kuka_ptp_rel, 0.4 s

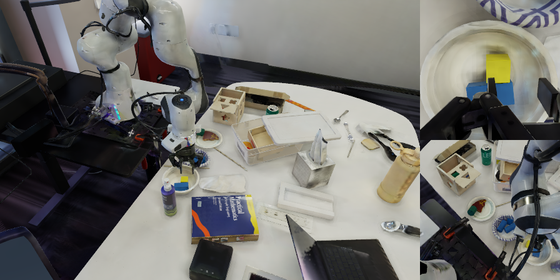R joints -16 34 -1 -146 31 180 24, 371 -164 89, 0 1 -100, 96 29 0, 45. Camera 733 -928 984, -25 72 -65, 95 33 0

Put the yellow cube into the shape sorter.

PTP_REL {A1 -3.94, A2 1.41, A3 2.50, A4 -0.71, A5 -0.09, A6 2.64, A7 -2.77}
GRIP(45.3)
